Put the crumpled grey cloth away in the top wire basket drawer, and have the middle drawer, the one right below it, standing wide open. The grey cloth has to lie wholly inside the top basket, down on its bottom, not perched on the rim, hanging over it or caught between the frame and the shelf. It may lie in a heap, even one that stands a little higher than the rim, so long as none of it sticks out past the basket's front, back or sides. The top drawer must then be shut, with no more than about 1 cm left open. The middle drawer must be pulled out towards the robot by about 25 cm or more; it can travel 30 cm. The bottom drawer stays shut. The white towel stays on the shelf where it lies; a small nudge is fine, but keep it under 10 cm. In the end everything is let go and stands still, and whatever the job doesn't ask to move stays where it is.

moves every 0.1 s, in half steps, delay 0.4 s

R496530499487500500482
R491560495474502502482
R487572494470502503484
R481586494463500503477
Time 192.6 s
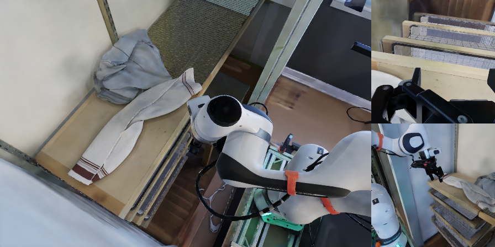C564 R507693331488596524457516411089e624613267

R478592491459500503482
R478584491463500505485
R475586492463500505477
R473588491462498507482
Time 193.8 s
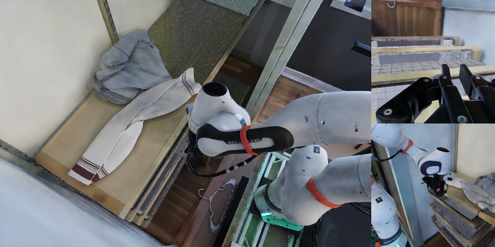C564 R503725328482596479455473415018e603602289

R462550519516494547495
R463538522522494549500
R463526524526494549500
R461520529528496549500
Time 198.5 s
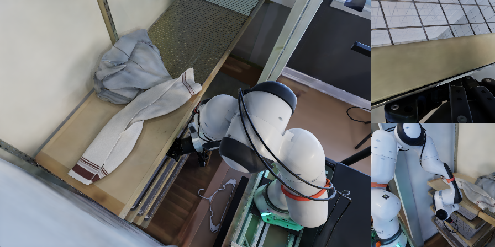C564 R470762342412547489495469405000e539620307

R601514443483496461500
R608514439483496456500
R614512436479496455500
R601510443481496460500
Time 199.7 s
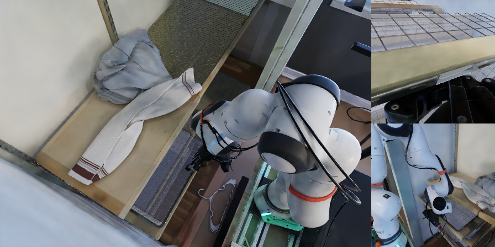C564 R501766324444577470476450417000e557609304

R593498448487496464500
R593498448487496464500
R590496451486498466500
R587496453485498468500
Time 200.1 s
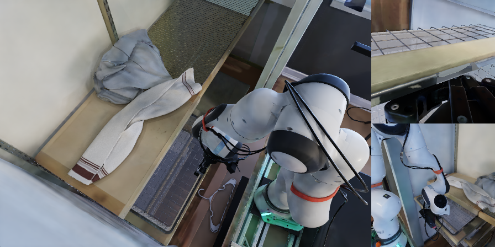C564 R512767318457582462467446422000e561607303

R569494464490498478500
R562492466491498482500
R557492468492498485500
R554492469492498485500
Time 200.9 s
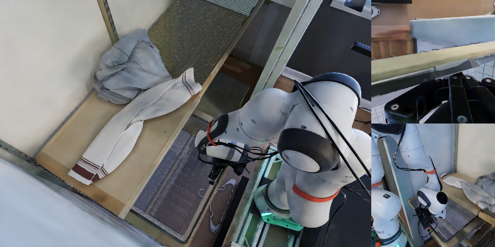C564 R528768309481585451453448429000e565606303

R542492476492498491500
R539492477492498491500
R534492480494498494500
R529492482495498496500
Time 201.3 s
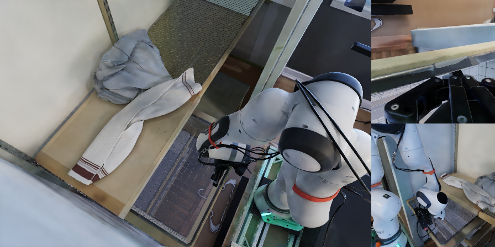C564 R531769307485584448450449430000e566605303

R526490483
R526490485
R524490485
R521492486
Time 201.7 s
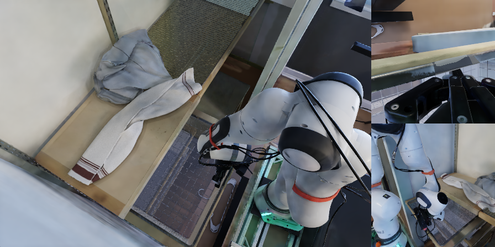C564 R533769306488584447448449431000e566605303

R512492489
R504494493
R497496497
R496498501
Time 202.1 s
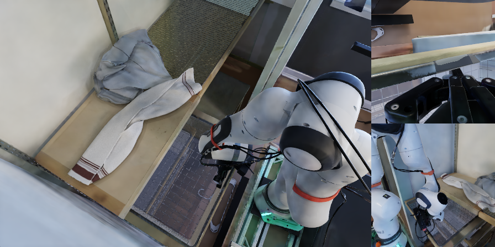C564 R536768305490584446448449431000e567605303

R495500503
R494502504
R496502505
R496502505
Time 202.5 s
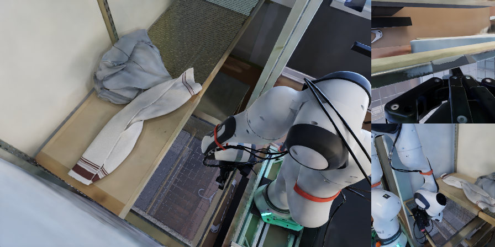C564 R537767303489583445449448432000e569604303

R496502505
R496502505
R496502505
R496502505
R496502505
R496502505
R497502503
R497502503
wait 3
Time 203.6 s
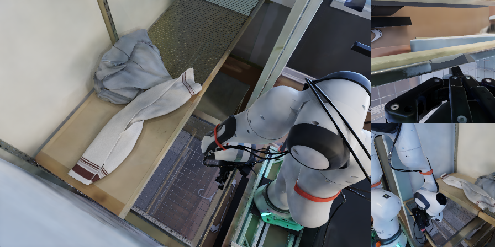C564 R537767304489583445449448432000e570604303

R503504499
R503504499
R483464520504498495500
R463426543509498492500
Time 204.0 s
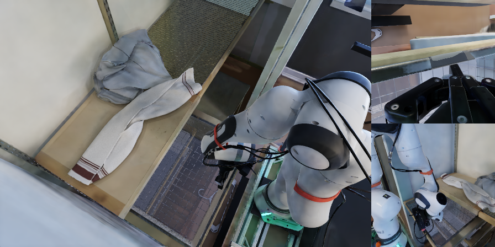C564 R536767304489583445449448432000e570604303

R442388561515498494500
R425360568518502502500
R428346567521504507514
R436346567525504508507
R446348569527504509511
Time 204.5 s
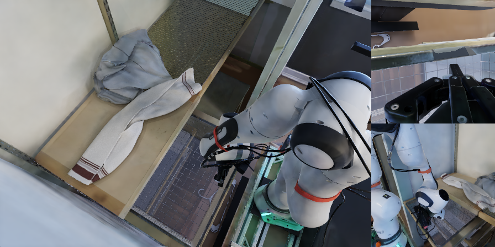C564 R536764308497585448448454428000e574604303

R452354570530502506500
R457358572532500504512
R459362575533498502507
R459366581533498502511
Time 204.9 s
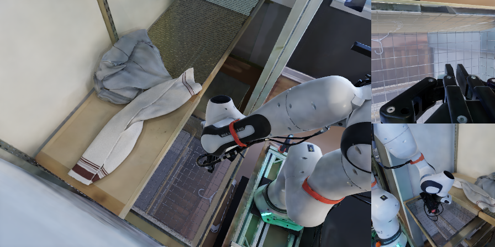C564 R524745320497591459448464423010e595602299

R457372585533496502505
R456382595531496502510
R454390603529494501505
R457412598523494499510
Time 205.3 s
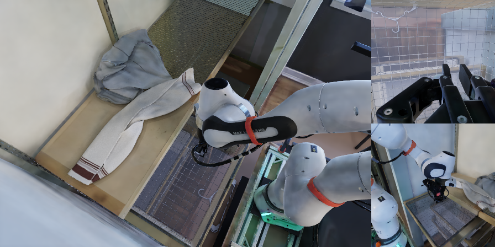C564 R515725331495597475449476417020e607603292

R461432593520494498506
R463450587516494495500
R476470568511494493500
R473474569510492495500
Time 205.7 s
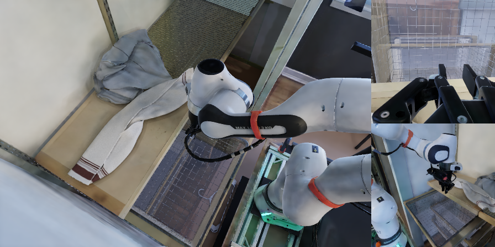C564 R506708344491599491452488413030e608603290

R471476575509490497500
R466472586509488497500
R474478573507488498500
R471482581507488498507
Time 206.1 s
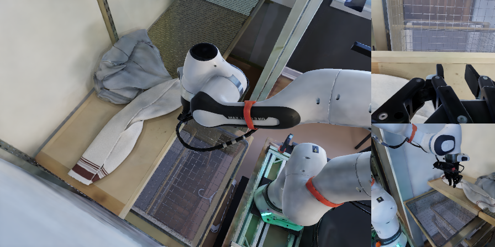C564 R499699355489599500452495412036e603602292

R469486587506488500507
R463486595508486501505
R469490580506488502500
R464494583506488502500
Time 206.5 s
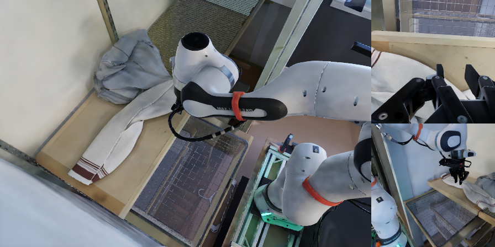C564 R493696364489599504455499411036e596601294

R459496586503488503500
R452494594503486505500
R459496579501488504500
R458498583501488504505
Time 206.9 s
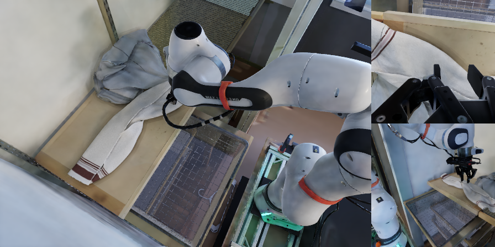C564 R489694375489599508458502409043e588601298

R455498586503486505505
R450496595502486507500
R461496582503488505500
R459498586503488505500
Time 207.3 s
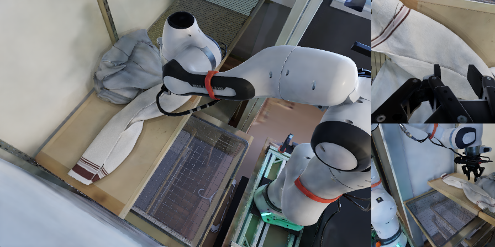C564 R483693385487599509461504408043e580602302

R456496589503486505500
R452494596502486507500
R462496582503488505500
R462496584503486505505
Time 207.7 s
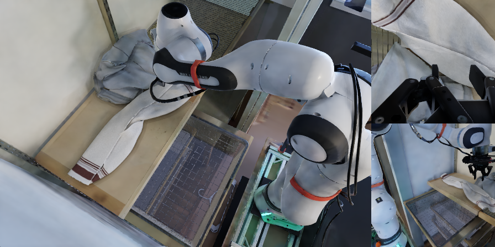C564 R477693395485598510465504406047e571605306

R459496586501486504505
R456494589501486504500
R464494577501488503500
R466496571499488502500
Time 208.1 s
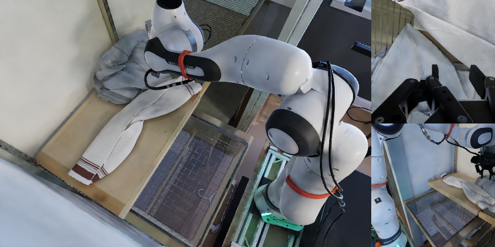C564 R470692406482598512468506405048e563608311

R469496562499488502500
R472494554499488504500
R476494549499488504500
R481494540497488503500
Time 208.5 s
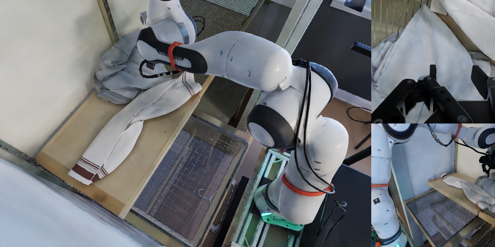C564 R465692416480597513472507404052e556613317

R486494535497490503500
R488492530497490503500
R491492529497490503500
R489494526497490503500
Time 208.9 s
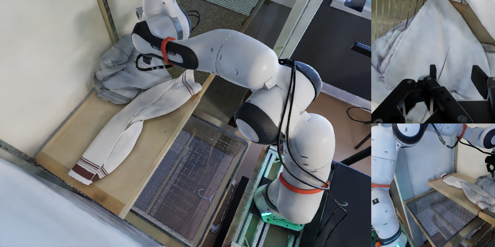C564 R461692423479597514474508404052e551617321

R492494525497492503500
R493494521497492503500
R497494516497492503500
R501494511497492503500
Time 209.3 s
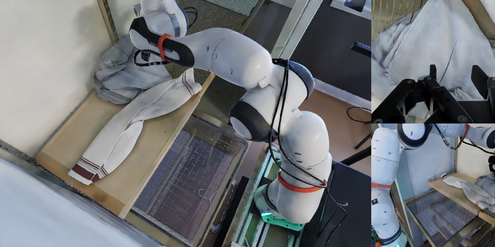C564 R459692426478597514476509403052e548620324

R502494507497492503500
R503494505497494503500
R503494505495494503500
R504496506497494501500
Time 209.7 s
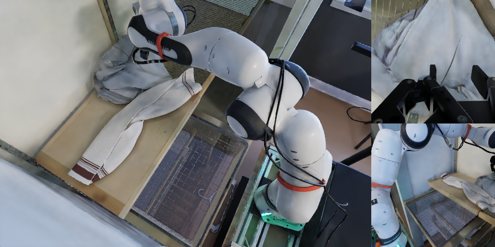C564 R457692428478596514476509403052e547622325

R503498505
hold
hold
hold
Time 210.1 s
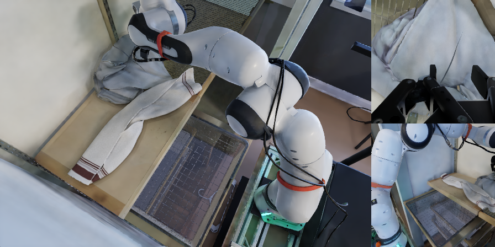C564 R457691429477596513478508403052e547622326

hold
hold
hold
hold
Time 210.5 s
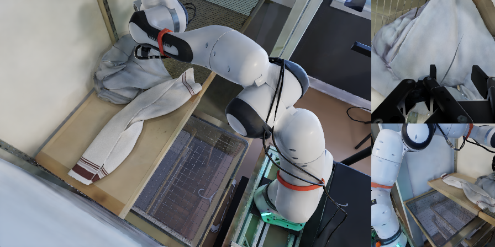C564 R458691429476596512479507402052e547623327

R498528506511502497500
R494558511523502495500
R494572513527502494500
R497590510532502492500
R501590509535504490500
R506580508534504492500
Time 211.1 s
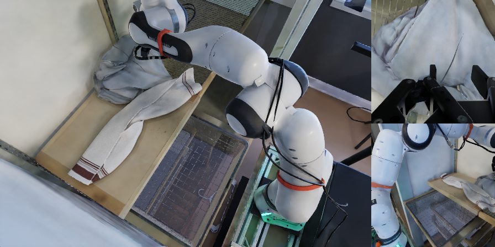C564 R457692430476596514479509403052e547623327

R507570504525504494500
R510558501518504495500
R512544502513504498500
R513530504511504497500
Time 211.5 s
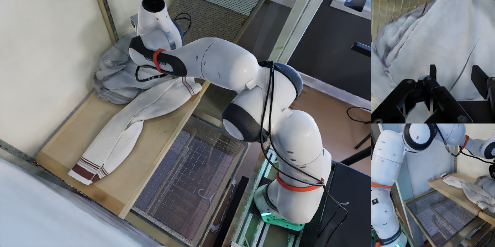C564 R454705432479594526481522404052e544624325

R512524502509504499500
R513524500509504499500
R513528500507504498500
R511534497507504498500
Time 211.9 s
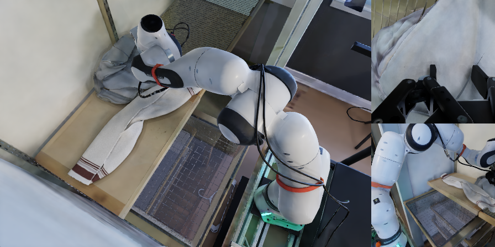C564 R454715432481593532481529406052e542625324

R511538497505504497500
R513542498505504497500
R514546496506504496500
R514544496504504495460
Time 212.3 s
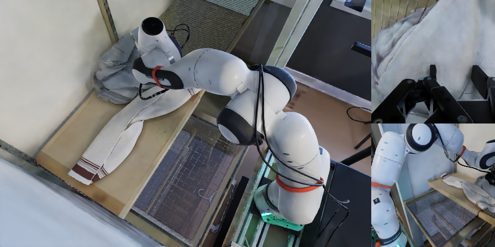C564 R454716433480592534481530407052e541626324

R514544496504504495460
R513544494504504495460
R511546491502504494461
R511544491502504494471
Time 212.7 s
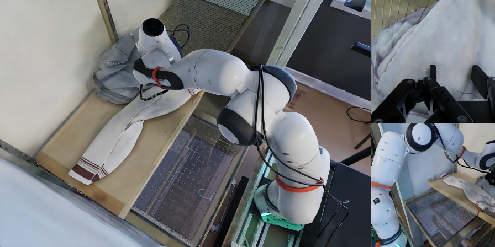C564 R454716433479591535481531407051e541626324

R515542494502504494482
R516538497503504497490
R516538497503504497491
R516538497503504497491
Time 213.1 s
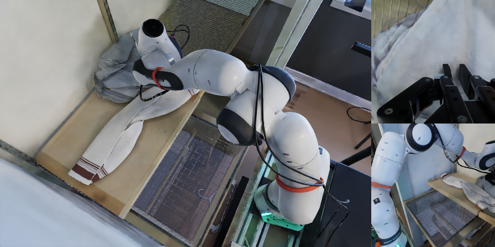C564 R454716433479591535481531407014e541626324

R516538495501504496491
R516538495501504496491
R516538495501504496491
R516538495501504496491
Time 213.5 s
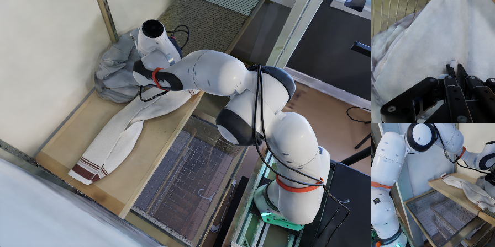C564 R454717433479591535481531407010e541626324

R516538495501504496491
R516538495501504496491
R516538495501504496491
R516538495501504496491
R516538495501504496491
R516538495501504496491
R516538495501504496491
R516538495501504496491
R520492492
R521448486497504497491
R525404481494504498491
R526364477492504498491
R527340475492504499491
R527332475492502499491
R527334475494504500491
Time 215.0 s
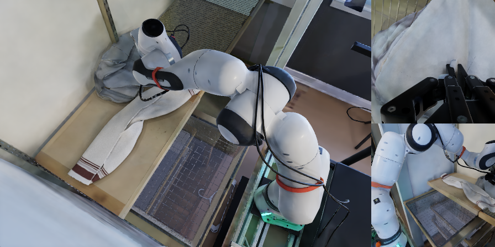C564 R454715433479592534481531407010e542625323

R527340475494504500491
R528346473495504503491
R528348471494506504491
R530348466494508511491
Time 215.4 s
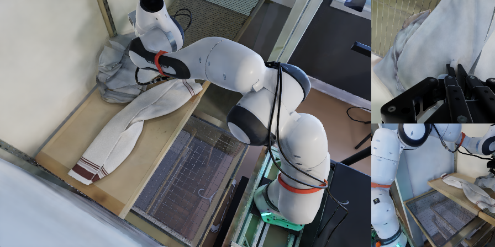C564 R455693430479593529480525405010e547620321

R530348459495510515491
R530348453494512517491
R531350449493512521491
R530350447491514520491
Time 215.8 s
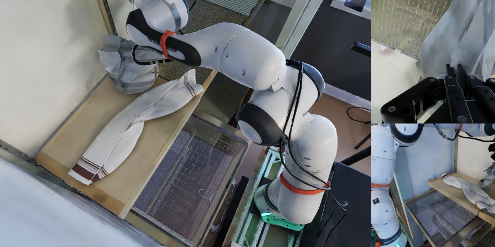C564 R458671426477594526480521404010e553615319

R531350445491514522491
R522394459492510516491
R513438475496508511491
R506476487498506506491
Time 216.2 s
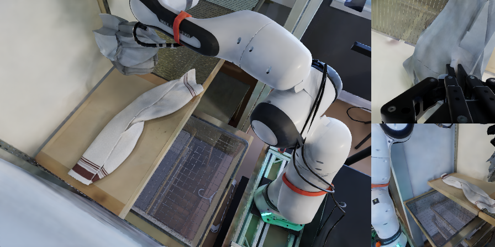C564 R462649421472593525475518405010e559611316

R501496496497506503491
R501500498497506503491
R500498500499506504491
R500498500499506502491
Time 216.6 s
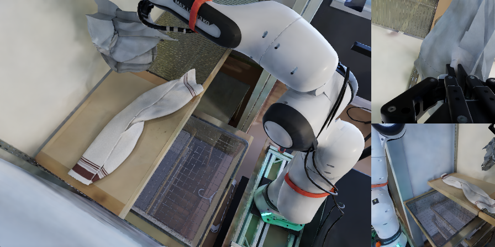C564 R465634415466591523472514405010e564608313

hold
hold
hold
hold
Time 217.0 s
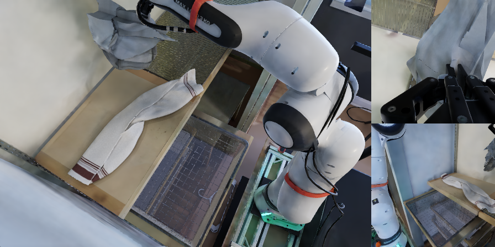C564 R465634415466591523470513405010e564608313

hold
hold
R504498501
R504498501
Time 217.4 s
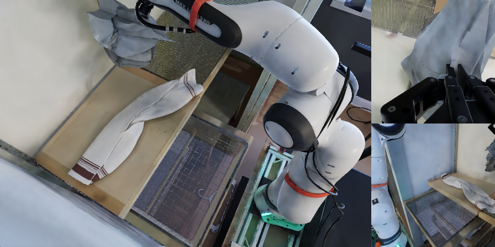C564 R465634415466591523469512406010e564608313

R504500499
R504500499
R504500499
hold
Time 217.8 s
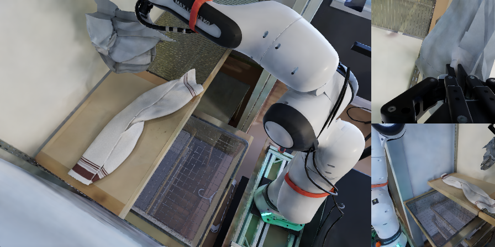C564 R465633415465591523469512406010e564608313

hold
hold
hold
hold
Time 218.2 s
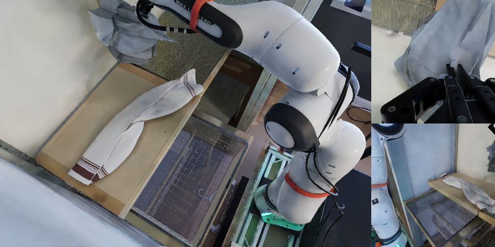C564 R465633415465591523469512406010e564608313

hold
hold
hold
hold
